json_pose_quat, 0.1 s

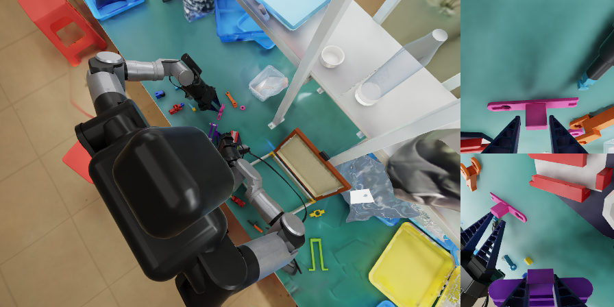R 255 181 72, 26 74 -62, -60 -38 -70, 22. L 340 314 29, 28 -39 -88, 84 54 3, 28. Camera 118 -109 1044, 13 19 -97, 81 -58 0
{"right": {"position": [0.255, 0.181, 0.072], "rotation": [0.435, -0.830, 0.349, 0.024], "gripper": 0.022}, "left": {"position": [0.340, 0.314, 0.029], "rotation": [0.225, 0.466, 0.849, -0.108], "gripper": 0.028}}

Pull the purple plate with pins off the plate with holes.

{"right": {"rotation": [0.435, -0.830, 0.349, 0.025], "gripper": 0.000}, "left": {"position": [0.332, 0.326, 0.051], "rotation": [0.226, 0.462, 0.851, -0.107], "gripper": 0.034}}
